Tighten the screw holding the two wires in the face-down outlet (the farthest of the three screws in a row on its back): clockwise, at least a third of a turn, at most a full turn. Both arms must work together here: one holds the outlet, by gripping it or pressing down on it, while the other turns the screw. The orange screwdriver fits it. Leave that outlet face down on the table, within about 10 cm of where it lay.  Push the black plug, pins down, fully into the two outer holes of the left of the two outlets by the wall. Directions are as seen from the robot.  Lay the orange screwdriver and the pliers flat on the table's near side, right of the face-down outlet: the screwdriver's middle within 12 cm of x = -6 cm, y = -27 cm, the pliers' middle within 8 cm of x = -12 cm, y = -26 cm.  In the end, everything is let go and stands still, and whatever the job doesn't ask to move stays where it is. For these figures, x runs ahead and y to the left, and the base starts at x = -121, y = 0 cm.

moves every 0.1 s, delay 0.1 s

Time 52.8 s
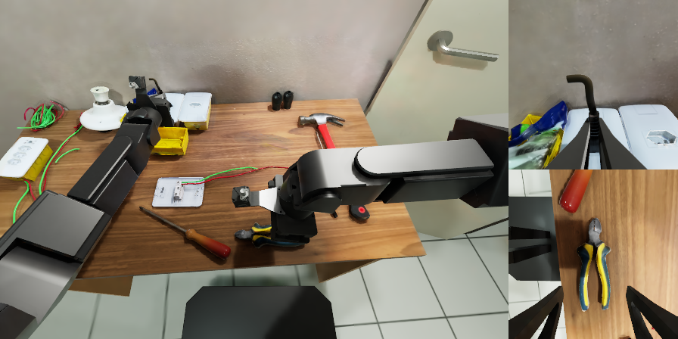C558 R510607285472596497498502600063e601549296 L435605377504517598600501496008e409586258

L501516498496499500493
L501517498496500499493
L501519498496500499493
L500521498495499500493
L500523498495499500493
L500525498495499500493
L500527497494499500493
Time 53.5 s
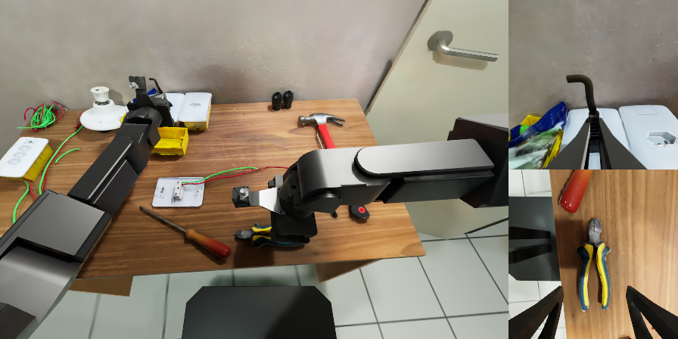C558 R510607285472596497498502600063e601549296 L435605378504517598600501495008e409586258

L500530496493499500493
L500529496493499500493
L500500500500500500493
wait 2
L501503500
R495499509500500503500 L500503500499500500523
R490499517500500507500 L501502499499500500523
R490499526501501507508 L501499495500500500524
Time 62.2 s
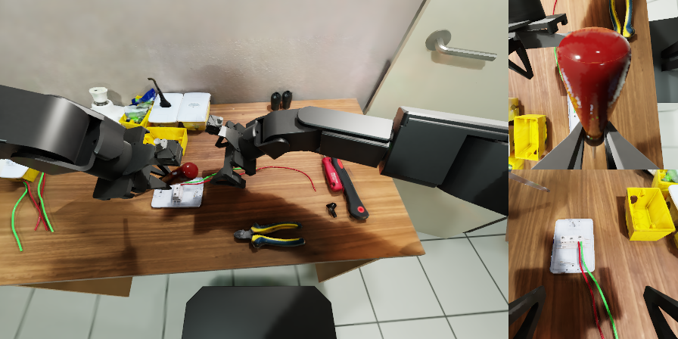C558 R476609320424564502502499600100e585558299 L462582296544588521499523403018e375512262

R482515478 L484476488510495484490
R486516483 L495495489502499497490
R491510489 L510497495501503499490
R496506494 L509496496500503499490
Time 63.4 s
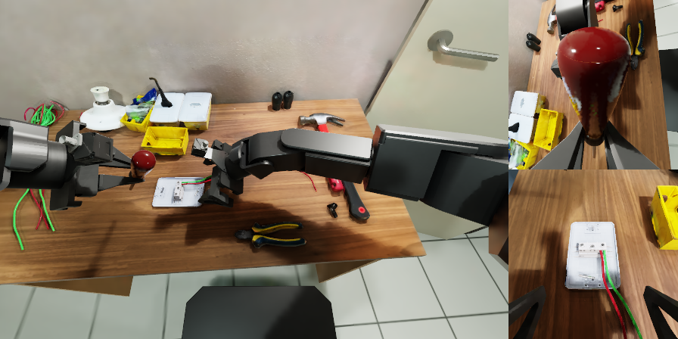C558 R470615313423564499499500600100e580563298 L456574294557574534510535407018e367510240

hold
R494507499
R489514499
R491513499
R494515499
R496515501
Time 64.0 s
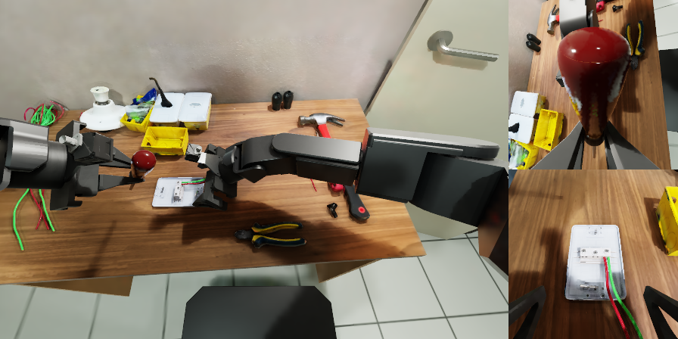C558 R466618312423563499498499600100e576565298 L456574294557574534510535407018e367510241

R495514500
R496513498
R498512500
R499512501
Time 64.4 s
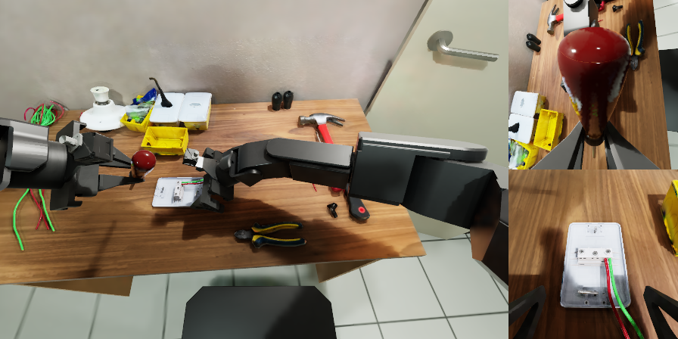C558 R464621312423563500499499600100e573566298 L456574294557574534510535407018e367510241

R500508500
R500508499
R500509500
R500509499
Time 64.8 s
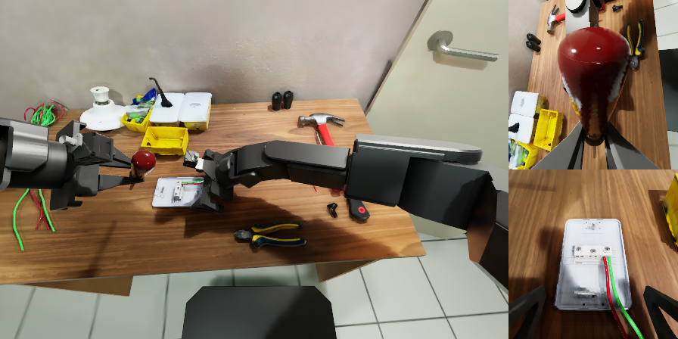C558 R463624313423563500499499600100e572567298 L456574294557574534510535407018e367510241

R500508499
R500507499
R501506500
R501504499
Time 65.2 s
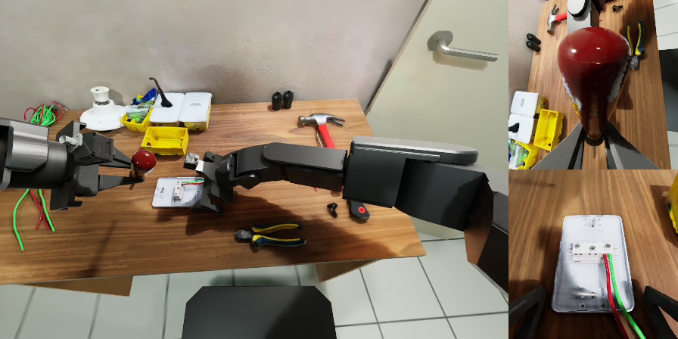C558 R463626313423563500499499600100e571568298 L456574294557574534510535407018e367510241

R501503499500500499475
R501503499500500499475
R500502499500500500487
R500502499
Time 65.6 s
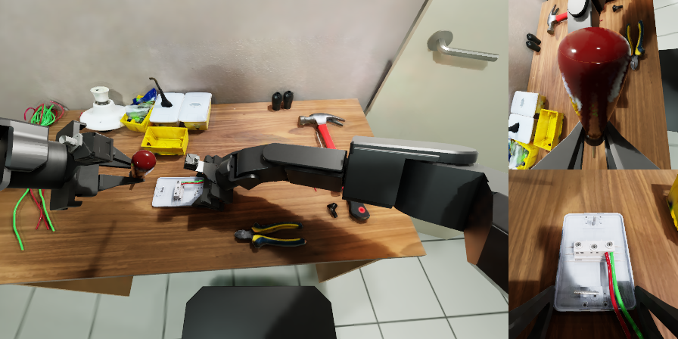C558 R463626312423564500499499600079e571568298 L456574294557574534510535407018e367510241

R501502499
R501502499
R501502499499500500506
R501502499
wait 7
L508502512508486500490
L516505525516471500490
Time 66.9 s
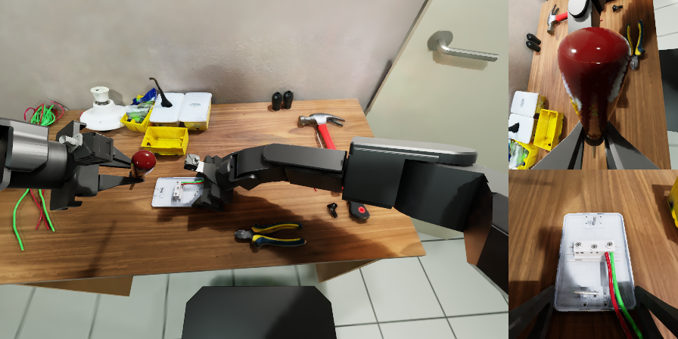C558 R463626312423563500499499600079e571568297 L456573297555573541515540410018e368512243

L530514513514472500490
L539518508512474501490
L535516512509475499490
L528515516508476497490
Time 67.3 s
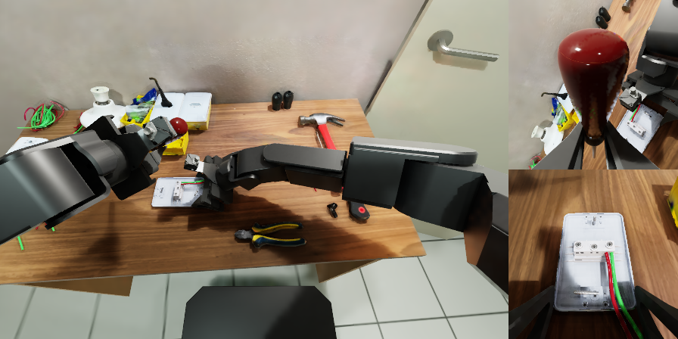C558 R463626312423563500499499600079e571568297 L463573309523556579551563441018e377529265

L507507517511474494490e538564520
R501501501 L497504512512474489490e522575481
R502501501 L490503500514473487490
R502501502 L490505495515473486490
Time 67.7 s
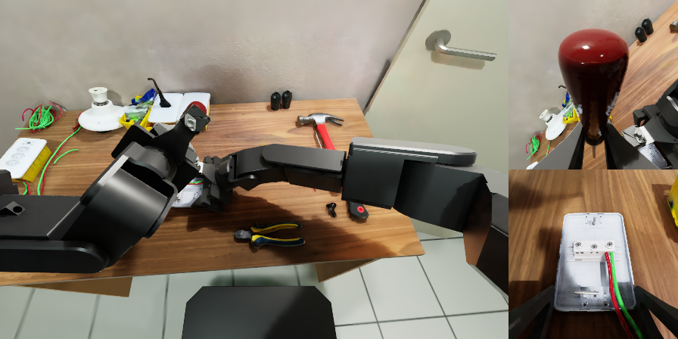C558 R463626312422563499499500600079e571568297 L467571314502540592572563471018e392554276

R502501502 L490506498511470484490
R502501502 L491507507508470487490e567576443
R502501501 L486502517506468484490
R502501502 L484506521500469482490
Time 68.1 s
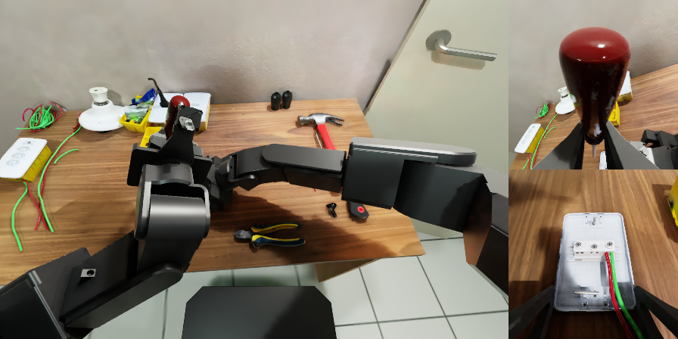C558 R463626312422563499499500600079e571568297 L464570312471522593586549515018e411592248

R502501502 L480503519502469482490e582532483
R502501501 L481506514502470480490e582522488
R502501501 L481514505502471482490
L482512502504471483490
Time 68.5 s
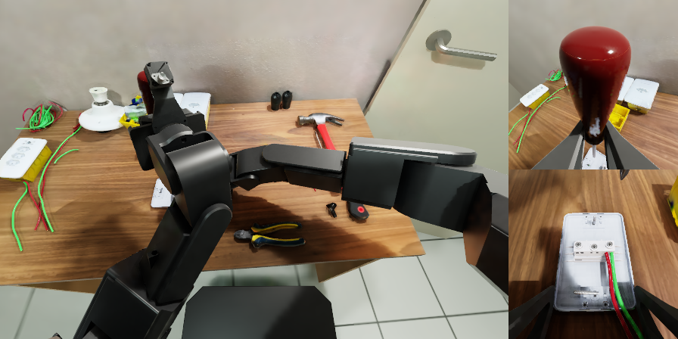C558 R463626312422563499499500600079e571568297 L455569319438531573579519559018e446605242

L488514499504477487490e562501492
L493512500505482490490e559498491
L499519497501489492490
L500520499498495498490
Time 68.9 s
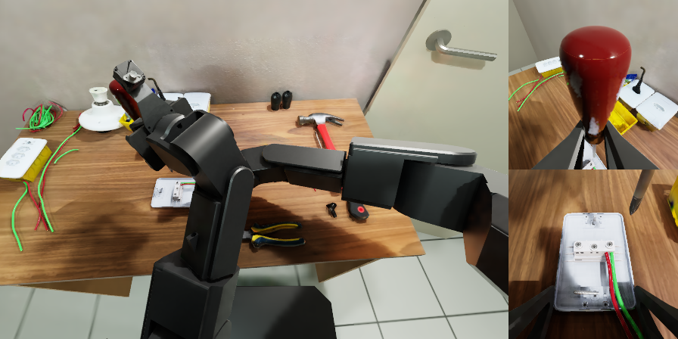C558 R463626312422563499499500600079e571568297 L451571317426538555558498581018e467605240

L500515500
L501509500e503501494
L500504501e503500496
L502506500
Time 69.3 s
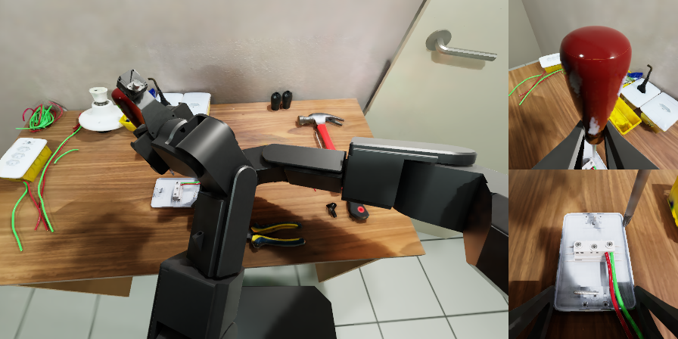C558 R463626312422563499499500600079e571568297 L450574317424538552555498583018e470605239

L502505500
L502505500
L502504501
L502503501
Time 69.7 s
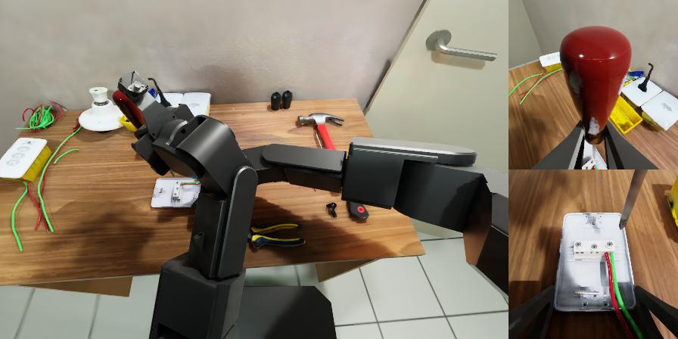C558 R463626312422563499499500600079e571568297 L450575317424539552556499583018e470605239

hold
hold
hold
L502500497
L504499495
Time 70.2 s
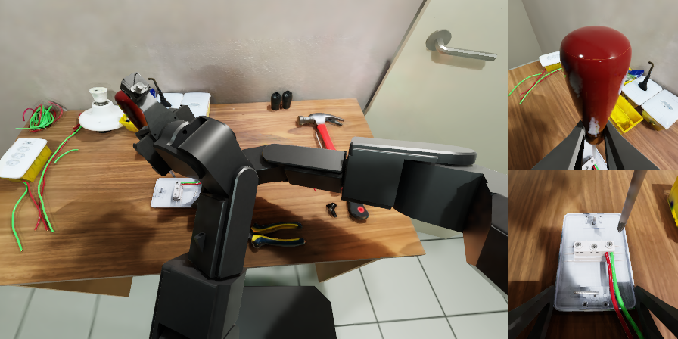C558 R463626312422563499499500600079e571568297 L450576317424539551556499583018e471605238

L504499494
L503497496
L501496498
L499497499
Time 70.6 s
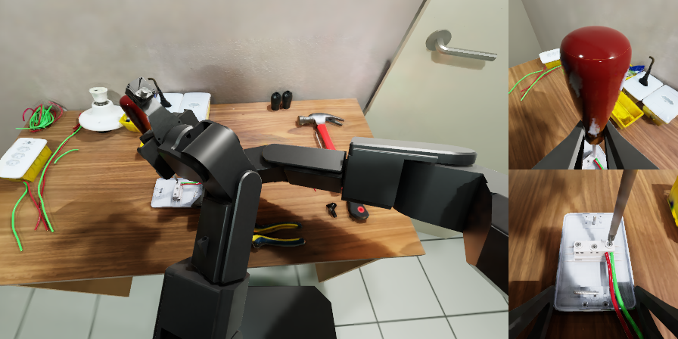C558 R463626312422563499499500600079e571568297 L452577316424541551556500583018e472605237

L498499499
L497501500
L497502500
L496500500
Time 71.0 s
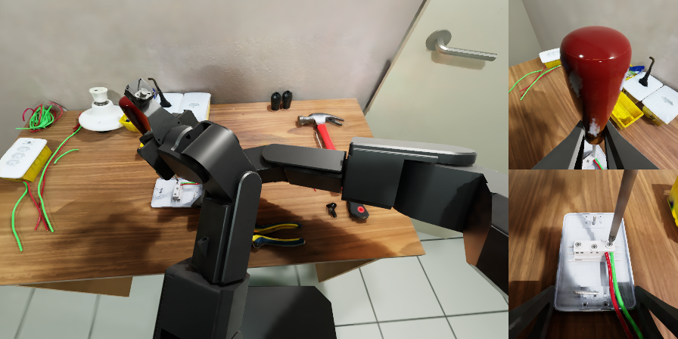C558 R463626312422563499499500600079e571568297 L451577316424541551556499583018e472606236

L496500500
L496500500
L497500500
L497499500
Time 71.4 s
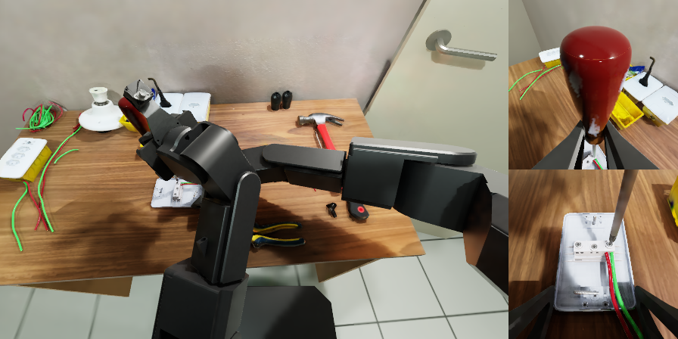C558 R463626312422563499499500600079e571568297 L451578316424540551556499583018e471606236

L498499500
L498499500
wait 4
L503499499
L505499498
L506499498
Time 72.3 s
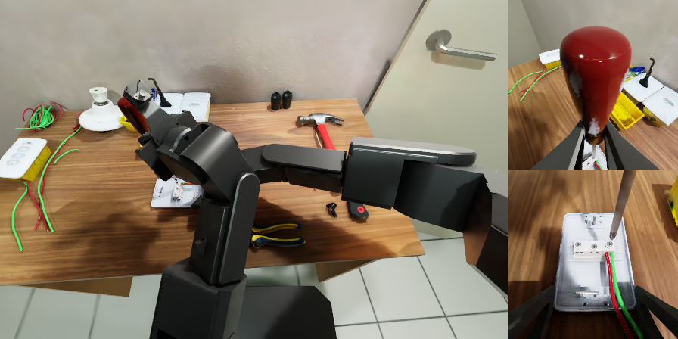C558 R463626312422563499499500600079e571568297 L451577316424539552556499583018e470606236

L504500499
L504499500
L502501500
L501503500
L501505501
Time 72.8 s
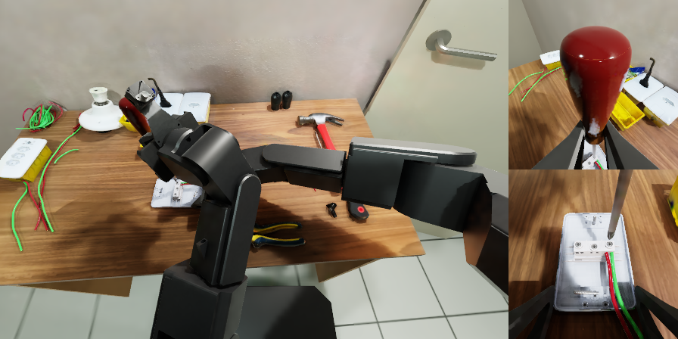C558 R463626312422563499499500600079e571568297 L451577315424539552556500583018e470606236

L500505501
L500504501
L499502500
L500502500
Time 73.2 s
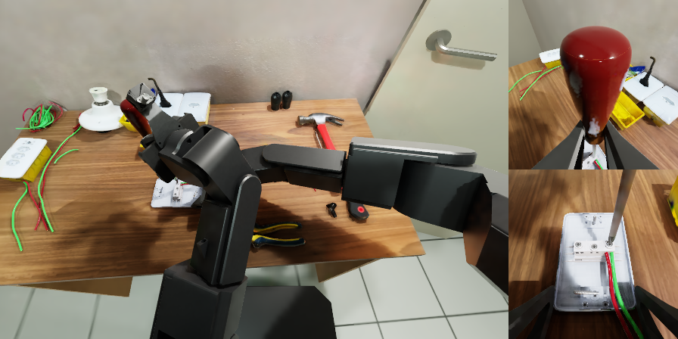C558 R463626312422563499499500600079e571568297 L451578316424539552556499583018e470606236

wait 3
L499501500
L499502500
L498503500
L498504501
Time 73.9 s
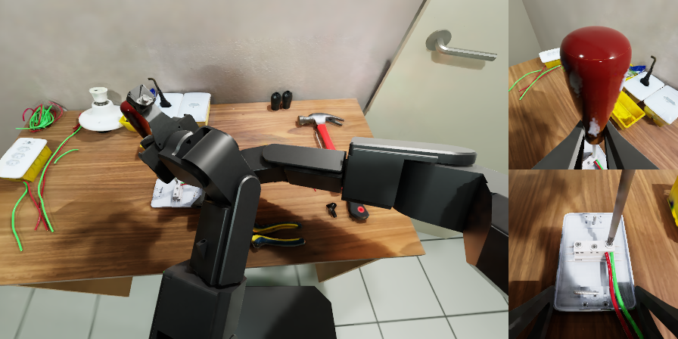C558 R463626312422563499499500600079e571568297 L451579316424539552556499583018e470606235

L498504501
L499505501
L499504500
L500504500
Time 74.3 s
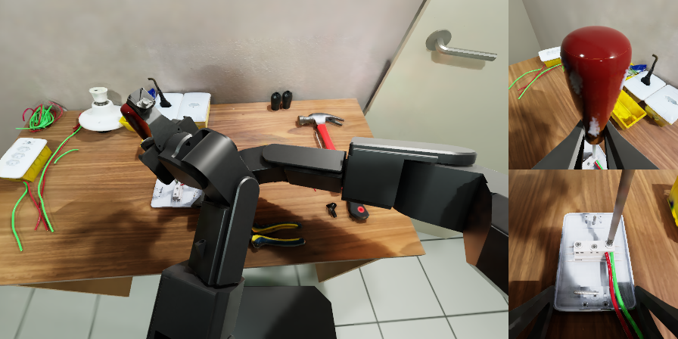C558 R463626312422563499499500600079e571568297 L450580316424539552556499583018e469606235

L500504500
L500503501
L500503501
L501503500
L501503500
L501503500
L501502500
hold
L500500500
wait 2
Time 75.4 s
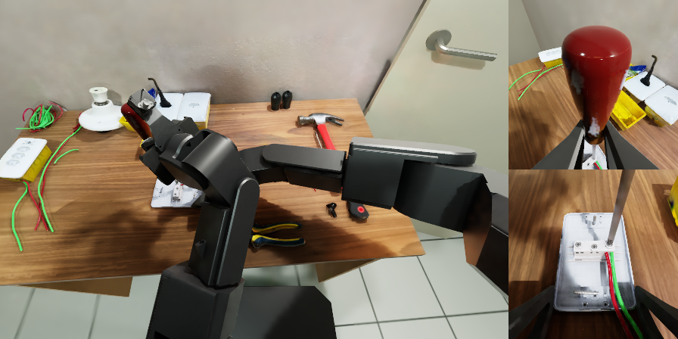C558 R463626312422563499499500600079e571568297 L451580316424539552556499583018e468606235

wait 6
L500501500
hold
hold
hold
L500503501501508500490
L501504501501517500490
L501503499500521500490
L503501497499521501490e461502484
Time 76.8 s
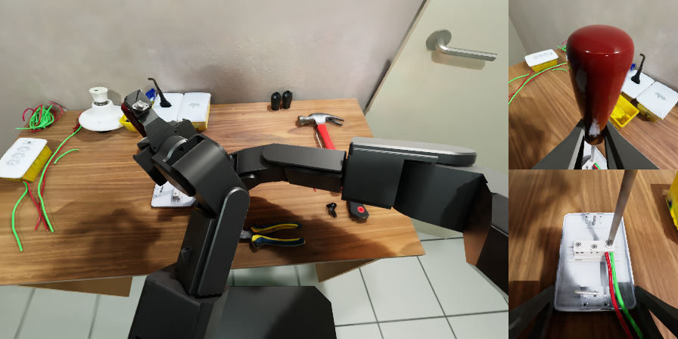C558 R463626312423563500499500600079e571568297 L450580317432538563567498574018e459607234

L503500497499521500490e464500483
L503500495500520499490
L503500496500520500490
L505500496500521501490
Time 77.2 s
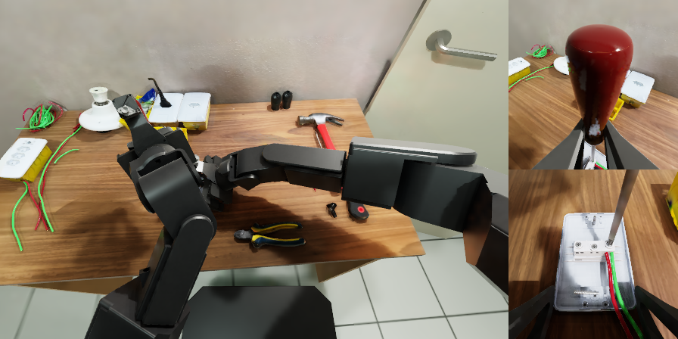C558 R463626312423563500499500600079e571568297 L451580318453538579585498552018e442606229

L505500496500521501490
L505500496500521501490e453485489
L505501496500521501490e454482489
L503501495500520500490
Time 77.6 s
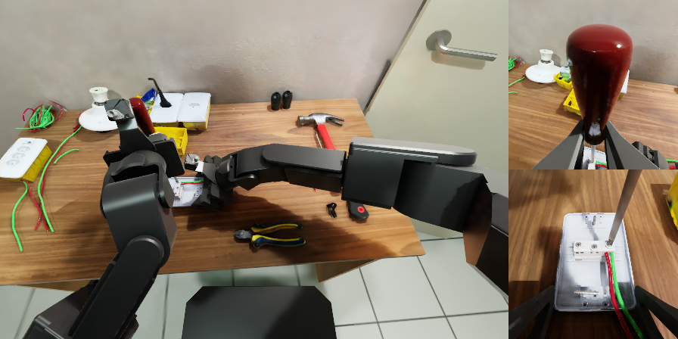C558 R463626312423563500499500600079e571568297 L452580318477537590597499525018e421601227

L504501495499521500490
L504501495499521501490
L504501494499520501490
L504501494499520501490
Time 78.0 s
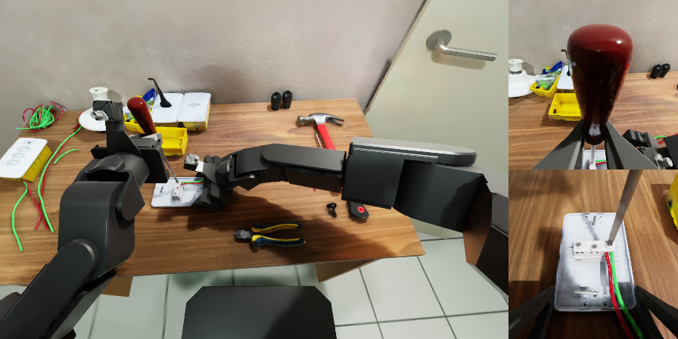C558 R463626312423563500499500600079e571568297 L453580319504537593600499496018e402590224

L504502494499521500490
L504503494499520501490
L504505494500520501490
L503506495499520500490
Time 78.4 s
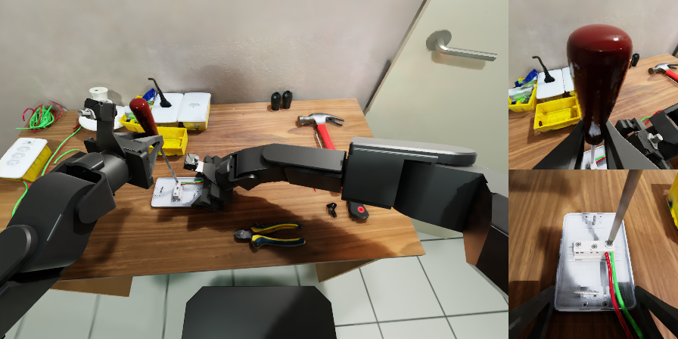C558 R463626312423563499499500600079e571568297 L454580318531537588594500467018e387575223

L502508495498520501490
L502508496498520501490e482472504
L502509496498520501490e485475507
L501509497498519501490
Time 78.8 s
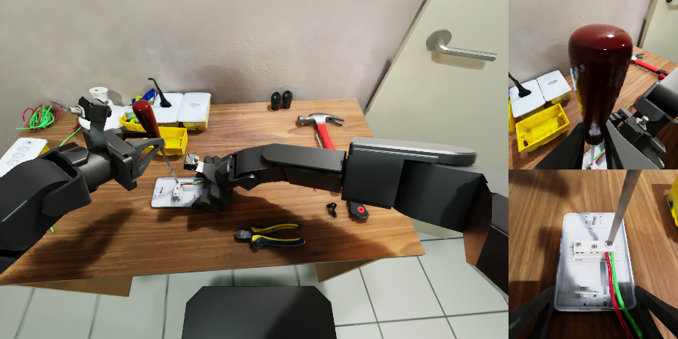C558 R463626312423563499499500600079e571568297 L455580317555536575580502440018e377563224

L501510497497519501490
L501510497497519501490
L500512497497519501490
L500512497497519501490
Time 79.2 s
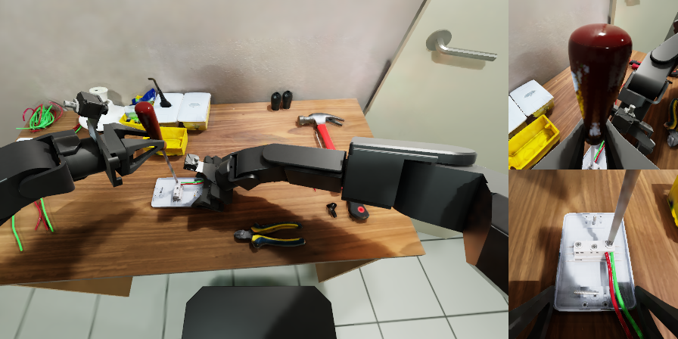C558 R463626312423563499499500600079e571568297 L456580316574537556560503420018e374555229

L499512498497519500490
L499513498497518500490
L499513499496518501490
L500513499497519501490
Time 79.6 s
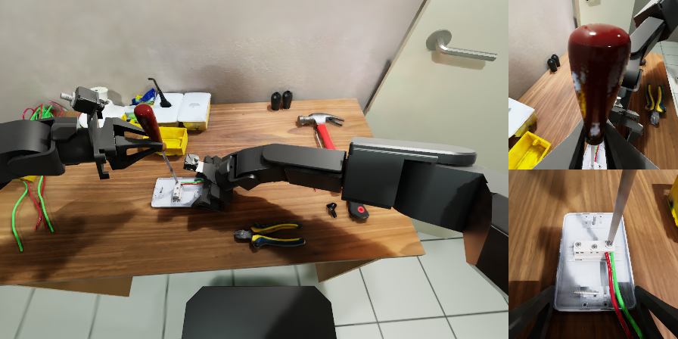C558 R463626312423563499499500600079e571568297 L457580315586537536537503407018e373553236

L500514499497519501490
L500513499497518502490
L501514499497518502490
L501514499497518502490
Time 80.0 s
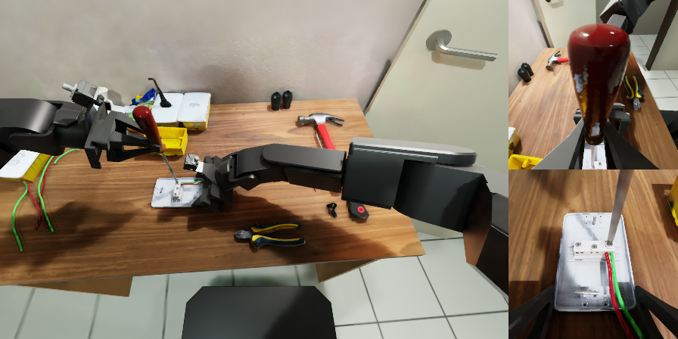C558 R463626312423563499499500600079e571568297 L457580314593537506505503400018e377554249

L501514501497510502490
L501514502497502502490
L500514498497500502490
L501513497497500503490
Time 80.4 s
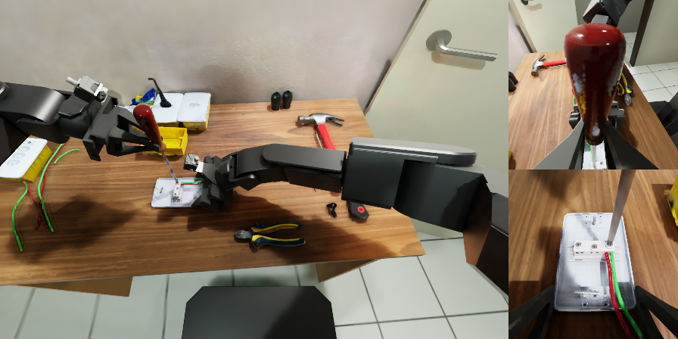C558 R463626312423563499499500600079e571568297 L457580314593537495493503400017e380555256

L500500500500500500490
hold
hold
hold
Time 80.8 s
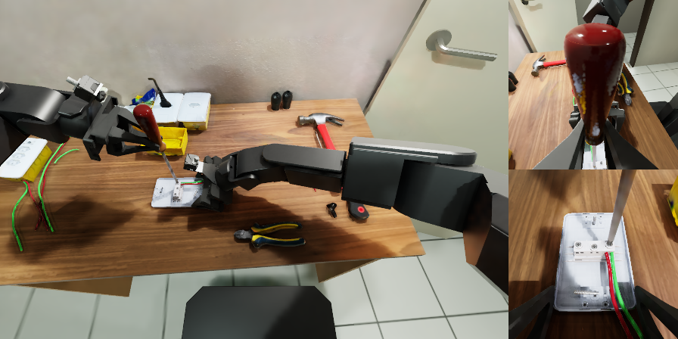C558 R463626312423563499499500600079e571568297 L457580314593537495493503400017e380554256

hold
hold
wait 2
L500493500
L500486500
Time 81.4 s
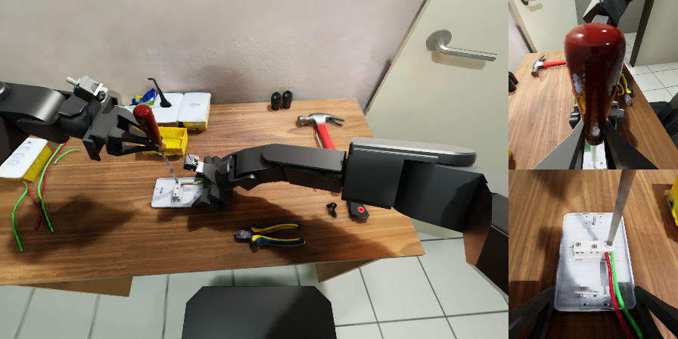C558 R463626312423563499499500600079e571568297 L456580314593537495493503400017e380554256

L501477498
L500466497
L500472496503502501490
L503485496503502500490
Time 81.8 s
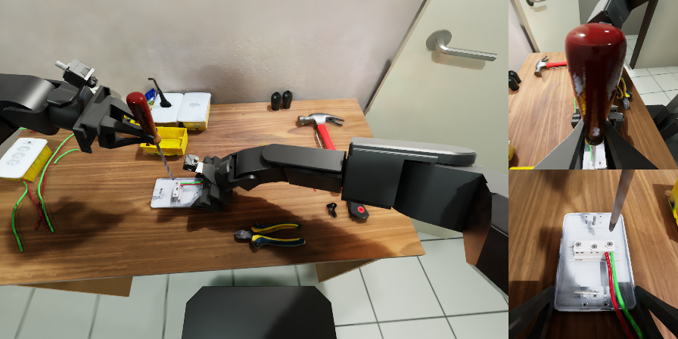C558 R463626312422563499498500600079e571568297 L455574315593537496496500400017e377548256

L505495495501503499490
L505495496
L504495497
L504495497
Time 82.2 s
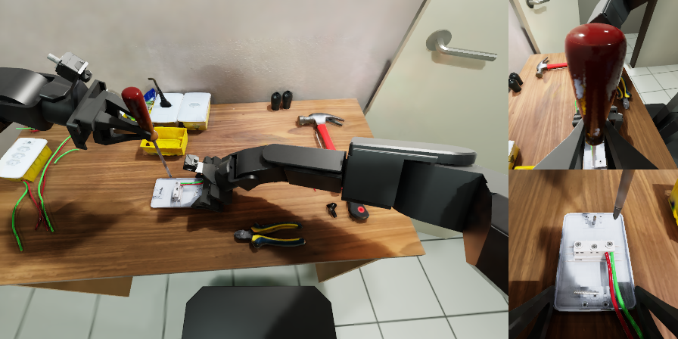C558 R463626312422563499498500600079e571568297 L455573315592538496495501400017e377546256

L503495498
L503496498
L502497500
L501497500
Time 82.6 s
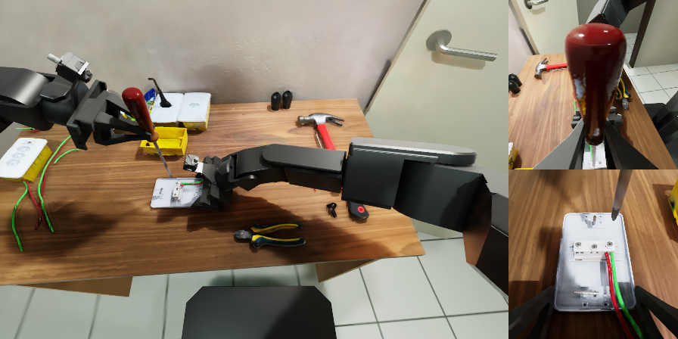C558 R463626312422563499498500600079e571568297 L456573314592538495494501400017e377546257

L501498500e499495501
hold
hold
L498500500
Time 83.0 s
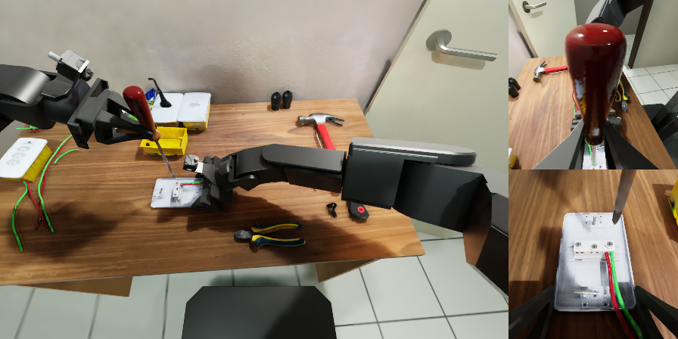C558 R463626312422563499498500600079e571568297 L457572314593537494492502400017e377545257

L498500500
L498501500
hold
hold
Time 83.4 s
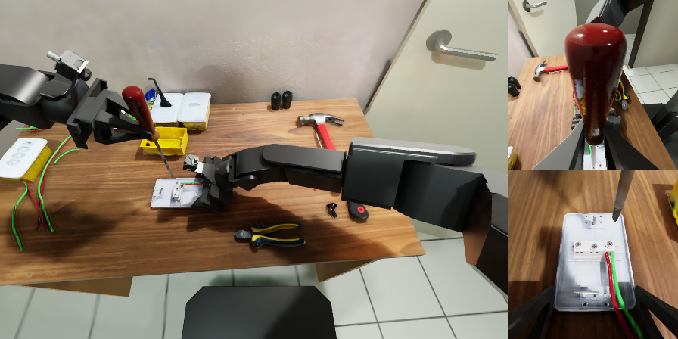C558 R463626312422563499499500600079e571568297 L457572314593537494493502400017e376545257

hold
R500500501501500500517 L499500498500499503490
R500500501500500500517 L500499496500500506490
R503493501500500501515 L500495493501501506490
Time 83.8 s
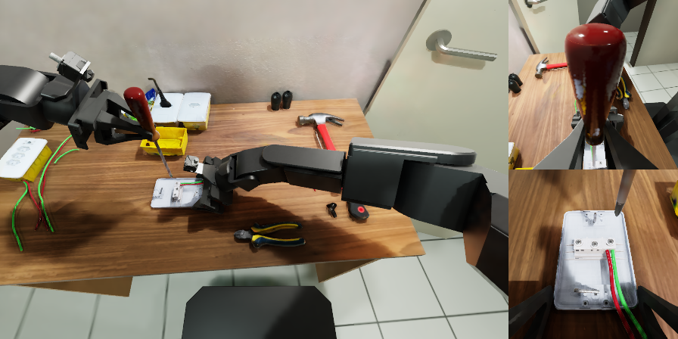C558 R463627312423564499499500600089e571568297 L456573314591540495494501400017e376543257

R508489500500500500506 L502492495502501506490
R519481505 L502495493501501506490
R528474512 L503496493501501507490
R538469528502502501500 L513502492501500512490
